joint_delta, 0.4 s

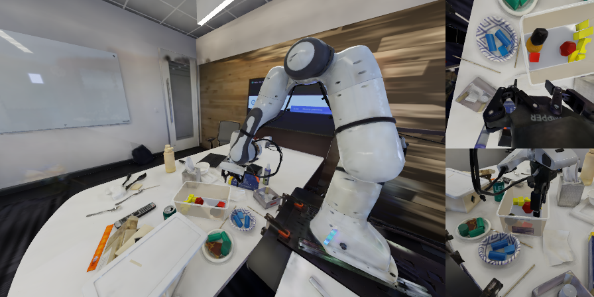R joints -4 25 3 -140 2 170 65, 495 -8 160, 8 3 -100, 93 35 8, 76. Camera 81 547 649, 63 -70 -34, -74 -68 3

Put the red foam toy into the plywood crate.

R532575518609465461458500
